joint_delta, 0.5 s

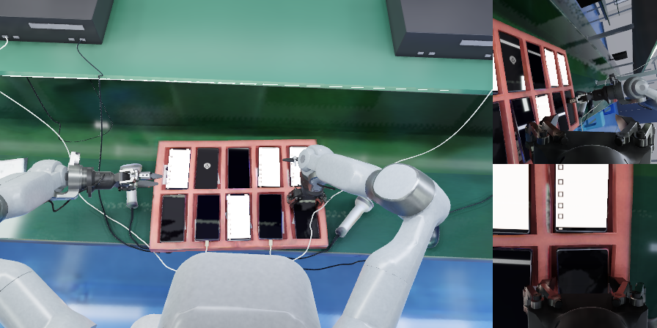R joints 38 63 -117 75 158 -38 26, 517 -230 32, -2 0 -100, 7 -100 0, 82. L joints -48 -40 134 -75 -134 26 68, 490 215 253, 18 -94 -29, -17 -32 93, 89. Camera -6 -39 1314, 47 0 -88, 4 -100 1

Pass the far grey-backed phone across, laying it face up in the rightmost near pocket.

R546486530535508515540499 L500500500500500500500501
